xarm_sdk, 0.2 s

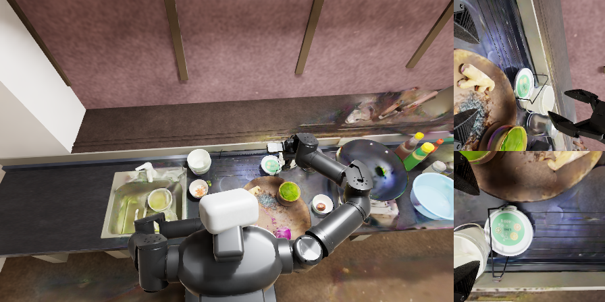R 557 -321 201, 26 10 -96, 96 0 26, 92. L 378 -121 174, 77 -48 -42, -53 -85 0, 91. Camera -147 8 1353, 56 -3 -83, -7 -100 -1
right.set_servo_cartesian([557.2, -321.5, 201.4, 164.6, -5.9, 91.4])
right.set_gripper_position(850)
left.set_servo_cartesian([378.4, -121.1, 173.8, -179.4, -65.2, -32.8])
left.set_gripper_position(836)

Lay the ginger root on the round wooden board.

finish()
